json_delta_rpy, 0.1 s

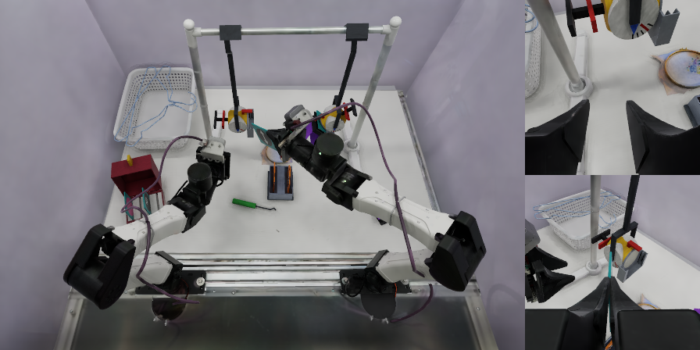R 317 12 317, 71 70 2, 69 -71 12, 2. L 347 163 165, 97 -19 -16, -20 -98 -6, 41. Camera -177 35 956, 50 0 -87, 0 -100 0

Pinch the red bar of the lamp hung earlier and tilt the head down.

{"right": {"position": {"x": 3.9, "y": 0.2, "z": 2.2}, "rotation": {"roll": 0.9, "pitch": -0.4, "yaw": -3.2}, "grip": 0.00}, "left": {"position": {"x": 10.6, "y": -0.8, "z": -0.6}, "rotation": {"roll": 0.2, "pitch": -0.1, "yaw": 0.5}, "grip": 0.49}}
